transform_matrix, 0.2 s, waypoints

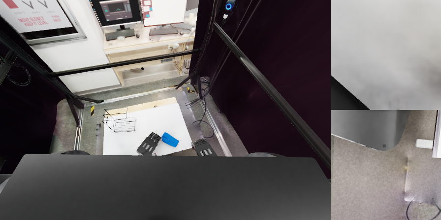R 251 -233 110, 15 78 -61, 72 -51 -47, 80, tips -30 89 164, -5 173 196, -11 197 172, -9 216 144. L 308 108 33, -3 -82 -57, -88 -25 40, 108, tips -30 -94 162, 33 -207 205, 29 -233 180, 26 -251 149. Base. Camera 115 0 1047, 51 1 -86, 1 -100 -1
right matrix: 0.681 0.718 0.145 0.251 0.373 -0.510 0.775 -0.233 0.631 -0.474 -0.615 0.110; gripper: 0.080; thumb: -0.030 0.089 0.164; index: -0.005 0.173 0.196; middle: -0.011 0.197 0.172; ring: -0.009 0.216 0.144
left matrix: 0.474 -0.880 -0.029 0.308 -0.513 -0.250 -0.821 0.108 0.715 0.404 -0.570 0.033; gripper: 0.108; thumb: -0.030 -0.094 0.162; index: 0.033 -0.207 0.205; middle: 0.029 -0.233 0.180; ring: 0.026 -0.251 0.149
base: 0.000 0.000 0.000

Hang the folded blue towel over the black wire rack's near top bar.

right matrix: 0.674 0.723 0.151 0.251 0.369 -0.506 0.780 -0.232 0.640 -0.470 -0.608 0.110; gripper: 0.079; thumb: -0.032 0.088 0.165; index: -0.006 0.173 0.196; middle: -0.012 0.197 0.172
left matrix: 0.482 -0.876 -0.034 0.318 -0.512 -0.250 -0.821 0.103 0.711 0.413 -0.569 0.033; middle: 0.028 -0.233 0.180; ring: 0.027 -0.252 0.149
base: 0.000 0.000 -0.001
